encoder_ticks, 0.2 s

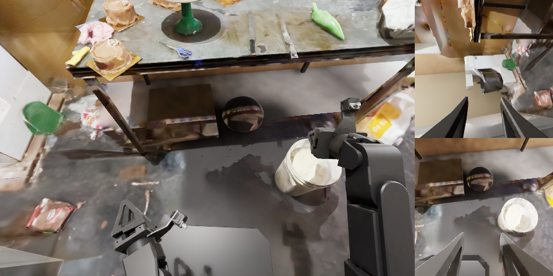R joints 7 11 -6 -118 -12 0 67, 487 -267 78, 71 0 -71, 0 -100 0, 44. L joints -41 -11 -26 115 -88 11 -61, 286 213 52, 81 55 -21, -17 -12 -98, 40. Torso joints 20. Base. Camera 222 24 511, 49 2 -87, 4 -100 0
2122,2168,1983,709,1912,2047,2808,44,1587,1923,1749,3352,1042,2173,1349,40,20,0,0,2048

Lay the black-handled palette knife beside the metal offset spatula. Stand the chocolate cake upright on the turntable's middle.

2122,2168,1983,709,1912,2047,2808,45,1587,1923,1749,3352,1042,2173,1349,40,20,9,3,2047
